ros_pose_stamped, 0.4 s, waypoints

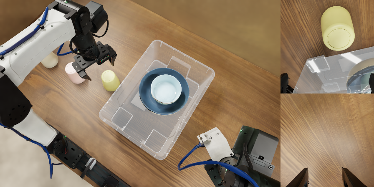R 257 -240 203, 22 -13 -97, 84 -48 25, 40. L 308 249 167, -8 -18 -98, 95 -32 -2, 94. Camera 155 -39 755, 25 19 -95, 55 -83 -2
right_pose: {position: {x: 0.2567, y: -0.2402, z: 0.2027}, orientation: {x: 0.859, y: 0.495, z: 0.062, w: 0.112}}
right_gripper: {position: 0.0399}
left_pose: {position: {x: 0.3077, y: 0.2493, z: 0.1673}, orientation: {x: 0.808, y: 0.581, z: -0.084, w: 0.051}}
left_gripper: {position: 0.0944}

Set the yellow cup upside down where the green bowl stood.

right_pose: {position: {x: 0.2567, y: -0.2403, z: 0.2029}, orientation: {x: 0.859, y: 0.495, z: 0.062, w: 0.112}}
right_gripper: {position: 0.0401}
left_pose: {position: {x: 0.3026, y: 0.2546, z: 0.1671}, orientation: {x: 0.802, y: 0.590, z: -0.086, w: 0.040}}
left_gripper: {position: 0.0946}
